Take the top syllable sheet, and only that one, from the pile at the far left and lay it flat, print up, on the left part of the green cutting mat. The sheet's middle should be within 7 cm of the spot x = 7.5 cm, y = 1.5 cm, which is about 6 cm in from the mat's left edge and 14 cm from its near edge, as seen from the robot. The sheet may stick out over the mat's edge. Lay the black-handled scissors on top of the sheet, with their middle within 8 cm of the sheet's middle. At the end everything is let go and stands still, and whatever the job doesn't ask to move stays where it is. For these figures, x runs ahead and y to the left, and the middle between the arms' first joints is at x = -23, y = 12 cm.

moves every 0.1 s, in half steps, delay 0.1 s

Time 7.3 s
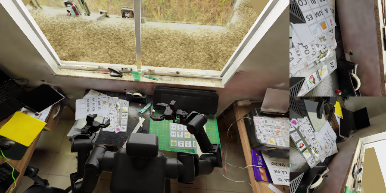C560 R507769372415541534547528584108e607766287 L418798376528558577593502464108e407783248

R458586459470500486500e519462534
R476590457469502482500e518464528
R494590458469504482500e515466524
R507586461471506482500e515468520
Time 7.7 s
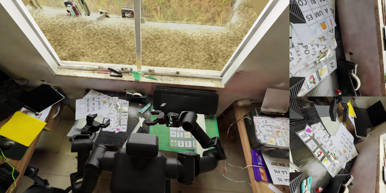C560 R501786364421556525552540575108e610759293 L418798376528558577593502464108e407783248

R517582463473506479500e514470516
R523572465475506481500e512474513
R526560472480508485500e511478509
R525548478484508486500e509482505
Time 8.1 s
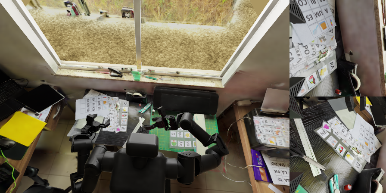C560 R505800357430569518561546565108e613754295 L418798376528558577593502464108e407783248

R520536483488504489500e505488505
R513520490493502493500e503492504
R508510497e502496502
hold
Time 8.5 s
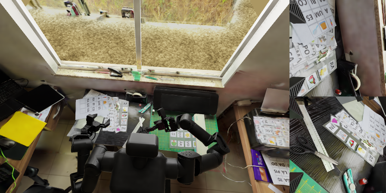C560 R508805355434573515565546561108e614752296 L418798376528558577593502464108e407783248

hold
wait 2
R500502500497502496496 L492502501495490497495
R498504500497504492500 L486506504491482493495
R492504501495506491490 L483504508490474489489
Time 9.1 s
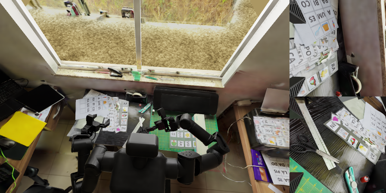C560 R508806355436575516567545559107e613753297 L417800376524560576596499470105e410785251

R492504499494508487491 L479504511488468487491
R492504501494508487487 L479502511488466485486
R490504499492508487490 L480500513488468485490e528524561
R490506501492508487487 L478502513488466485486e487504536
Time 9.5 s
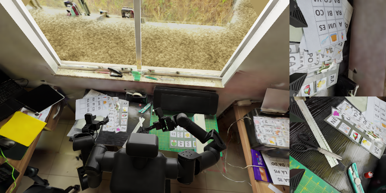C560 R508807355445582515575540553094e609754302 L414802377514565574599487493092e415790260

R490504501494508487490 L461506509484462488490
R492504501494508487487 L454508506482456484487
R490504499492508487491 L450506505477450481490e474498548
R490506501492508487487 L448504503477446479486e466494535
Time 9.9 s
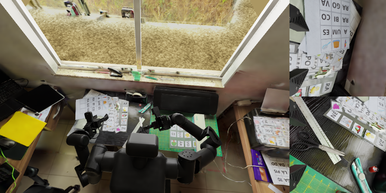C560 R506808355454588515582535546080e605755308 L410804379505570571598482510078e411790266

R490506501494506487491 L446506501475442477490e458486520
R492506499494506487488 L447516497470442474486e455484512
R492504499494508487491 L455526496470446474490e459484510
R492504499492508487488 L467530496473456479487
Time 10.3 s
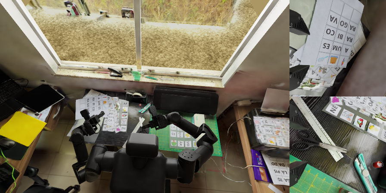C560 R505809356463592513587529540068e600756313 L401804381492579561585473545063e406788269

R492504499492506487491 L482522500480466485491
R494504501494506489490 L485512508484468486486e482492517
R494504499496506488494e488480528 L485510508486466486490e446472503
R494506499497504492495e494474527 L484512504484468486486
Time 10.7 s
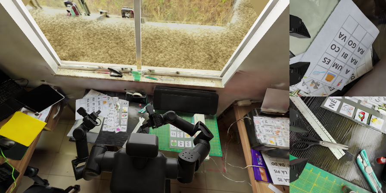C560 R504811356471595511591524533057e595756317 L396807382487587548567472569050e399785273

R496504501497500492500 L488518500484468486490
R496504499497502494500 L486518500482468488486
R496502501 L488518498482468488490e403408527
R494506499497504492495e489480522 L482518500483470490491e424420537
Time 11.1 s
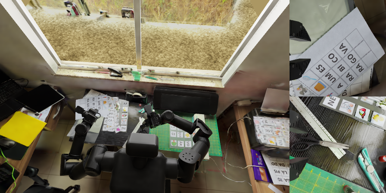C560 R503811356474596510592521532055e594753321 L393809383486593535545474586035e384773275

R490510499494504489495e482474531 L482522500485474490495
R492508501497502490500 L484516502489480493500
R492510503497504490494 L486512504491482493500e476464528
R490514499494506489495 L486510504491480493500e476462530
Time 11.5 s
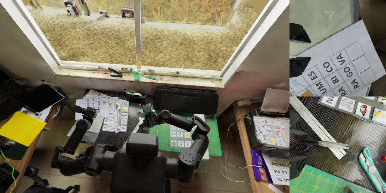C560 R502813357481598508595516528050e590750325 L390812383488596525529480594031e375763281

R486514498492506487500e470474534 L482512504491480493500
R492508499495504491500e484462530 L490508503495490497500
R499506504499502492500 L492508503495488495500e487474520
R498510500497504492500 L494510501491482493500e485468526
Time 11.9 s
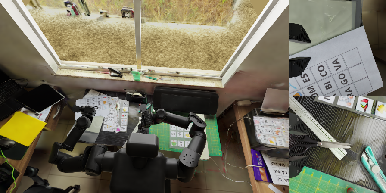C560 R499815357487599506596512525047e586747329 L388814383490598519517483597031e373759286

R494512497497504492500e481476521 L486508502491482495500
R495506497497502494500e489466522 L496506503495490497500
R502504502499500494500 L496506503495490497500e490476517
R500508502499502494500 L496508501493488495500e489470522
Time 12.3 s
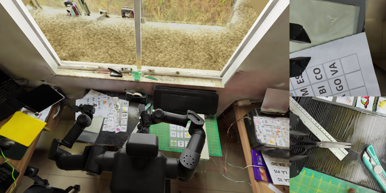C560 R498817357490599504597509522047e584743332 L387816384492599513507487599031e371756290

R496510499497502494500 L488506502494486497500
R497506496497502494500e486472518 L496506501495490497500
R499506496497502494500e488464518 L498506502497492496500e494480515
R502504502499500494500 L496506503495490497500e492474517
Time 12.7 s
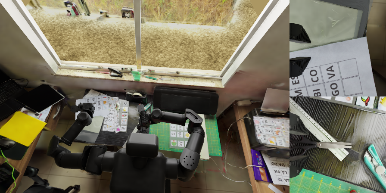C560 R498819357493600503598506520047e581741334 L386817384494599510499490600031e370753293

R500504498497500496500 L490504501496490499500
L498504500497494496500
R500504498499502496500e489476512 L498504500497494496500
R500504498e486472514 L498504500495492497500e494476515
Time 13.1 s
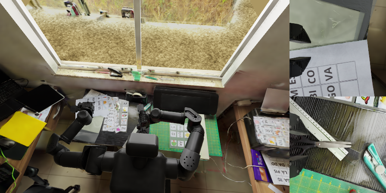C560 R497820356494600502598506519047e580738336 L384817384495600507494493600031e370750296

R502502500499500494500 L498504500496492499500e492470517
R502504498 L492500501498494500500
R500504498 L496504501498494498500
R502504498497502496500e487482510 L494504501497492496500
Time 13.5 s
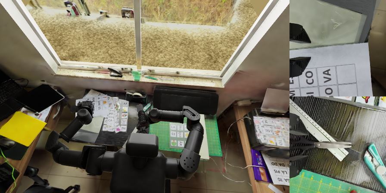C560 R497821357496600502598504519047e578735337 L384818384496600504489495599031e369747298

R500504498e485478512 L498504502495492497500e498484514
R502504502499500494500 L498504500495492497500e496478517
R502502500 L494500503
R499502496 L496502501498496500500
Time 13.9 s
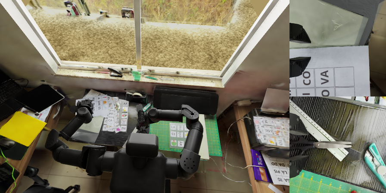C560 R496822357497600501598502518047e576733339 L384819384499600502485498599031e369746300

R502502498499502496500 L496504501498494498500
R502504498e489488506 L496504501497492496500
R499506496497502496500e487486508 L496504501497492496500e499490510
Le497488508
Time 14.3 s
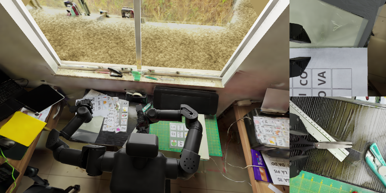C560 R496822356499600500599501517047e575732339 L383820384501600500480500598031e370746301

L496498501
hold
hold
hold
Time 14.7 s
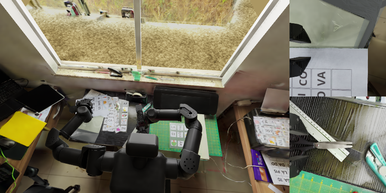C560 R496822356499600500599501517047e574731340 L383820384501600500480500598031e369745302

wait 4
R500502502 L502502500
hold
R500504502 L502504500
R500504502 L502504500
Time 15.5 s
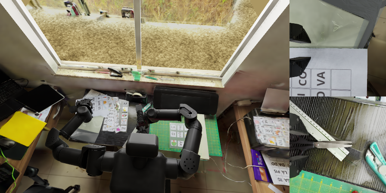C560 R496823357500600500599500517047e574731340 L383820384500600500479500598031e369745302

R498504502 L502504500
R498506502500498500500 L502506500
R498506502 L504508499e499492504
R499506504 L502506500e499490504
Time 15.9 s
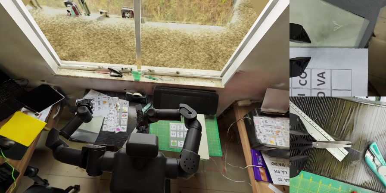C560 R496823357500600500599500517047e574731340 L384821384501600500479500598031e369744302

R498506502 L500504498
R498506502
R500506500 L502506498
R498506502 L502506500
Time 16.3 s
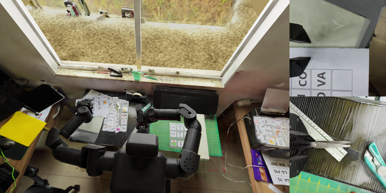C560 R496824358500600500599500517047e573732340 L383821384500600500479500598031e369744302

R498508500 L502506498
R498508500500498500500 L504508497
R500506500 L502506500
R500506500 L502508498
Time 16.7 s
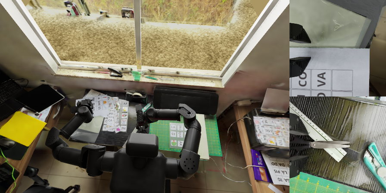C560 R496825358500600500598500518047e573732340 L384822384501600500479500598031e369744302

R500506500 L502506498
R500508498 L502506498
R498508498 L502506500
R498508498 L502506500
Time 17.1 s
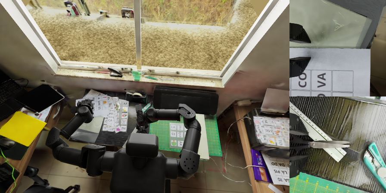C560 R496826358500600500598500518047e572732340 L384822384501600500479500598031e369744302

R500506500 L502506498
R500506500 L500506500
R500508500 L500506498
R500508498 L502506498
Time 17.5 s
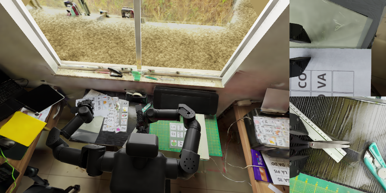C560 R496827359500600500598500518047e572733340 L384823384500600500479500598031e370745302

R500508498 L502504498
R498506498
R498506498
R498508498
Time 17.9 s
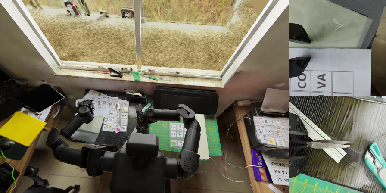C560 R496828358500600500598500518047e572733340 L384823384500600500479500598031e370745302

R500508500
R500508500
R500500500
hold
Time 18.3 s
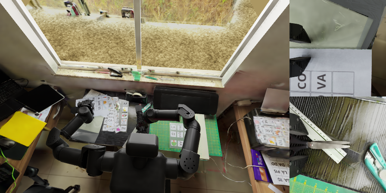C560 R496828358500600500598500518047e572733340 L384824384500600500479500598031e370745302

hold
hold
R500500500
R500498500
R500496500
R500494500
R500496500
R498496502
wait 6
L500502500
L500504500
L500504500
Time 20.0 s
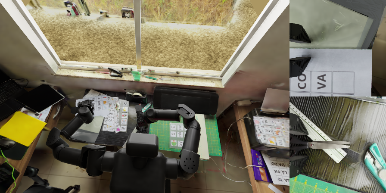C560 R496827358500600500598500518047e572733340 L384824384501600500479500598031e370745302

L500504500
L498504500
L498506500
L498506500
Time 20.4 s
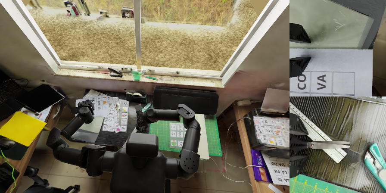C560 R496827358500600500598500518047e572733340 L384825384500600500479500598031e370745302

L500506500
L500506500
L500506500
L500506500
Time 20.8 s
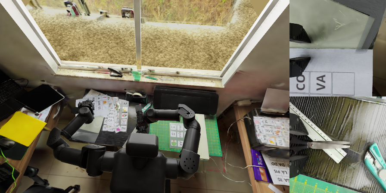C560 R496827358500600500598500518047e572733340 L384825384500600500479500598031e370746303

L500500500
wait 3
L500500500
L500498500
L500496500
R500500500500500500460 L500496500500500500469
R500500500500500500460 L500498500500500500469
R500500500500500500462 L500498500500500500478
R500500500500500500469 L500500500500500500493
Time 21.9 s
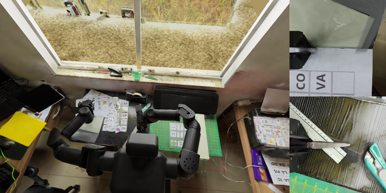C560 R496827358500600500598500518032e572733340 L384825384500600500479500598008e370746302

R500500500500500500469 L500498500500500500493
R500500500500500500469 L500498500500500500493
L500500500
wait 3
R500486500 L500484502506504501493
R500470500 L500470502510508503493
R498452502 L500452500514514502493
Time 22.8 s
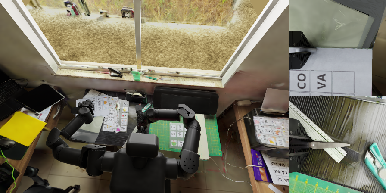C560 R496825358500600500598500518032e572732340 L384822384500600504482496598008e368742301

R498444502 L502444500516518502493
R500440502 L510438497519518504493
R502438502 L521440493520518501493
R522438501505500503490 L533442493519522505493
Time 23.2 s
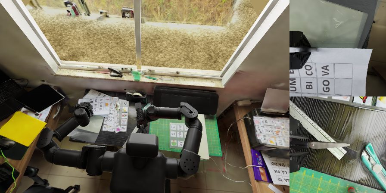C560 R497814358500600499598500518032e575727340 L387811384500599516494484598008e364729295

R520462501 L521466493514516502493
R512488502 L509490493507506491493
R522476497504502501490 L515476492514510486493e489512437
R559454492509502505490e573462472 L533448491526518482493e488506411
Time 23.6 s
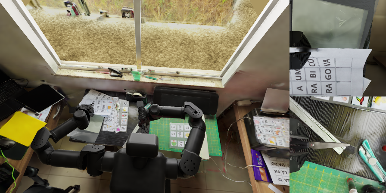C560 R501808358499600502598501518032e583723337 L389806383499598522502478598008e362722289

R586440492513504506490e602454452 L551430487534526481493e489506388
R596440493515504506490 L570422480537530479493e494514380
R594442491513504508490 L578422479538530481493e500520385
R594440491513504508490 L568430483532526485493
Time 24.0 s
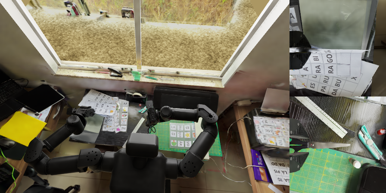C560 R518797356494599511599504516032e600717326 L398794380514591540514458590008e361721274

R592438494515504508490 L553436489527522490493
R592438492515504508490 L545440488527520492493
R592438494515504508490 L545438488527522492493
R592438494515504508490 L543438486525522493493e516522441
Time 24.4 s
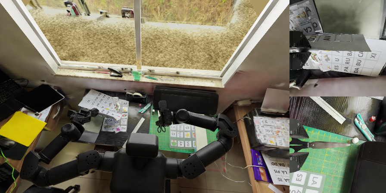C560 R537785354490597520599508514032e617713306 L409782377527580553524441577008e363724260

R592438494515504508490 L541438488525520493493e517528449
R592438492515506508490 L545438490527520492493
R594438493515506508490 L545440488527520492493
R594438493515506508490 L543440486525520493493
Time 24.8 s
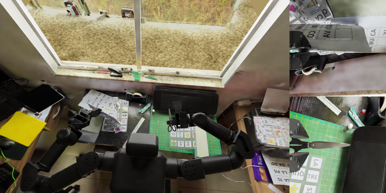C560 R555773351485594529598511514032e627714283 L418770375540568562530426561008e367727250

R594438495515506508490 L541440486525520493493
R582446497513506508490 L535446489524518495493
R568454499511506507490 L527456492520514495493
R538474501506504503490 L512474496510508499493
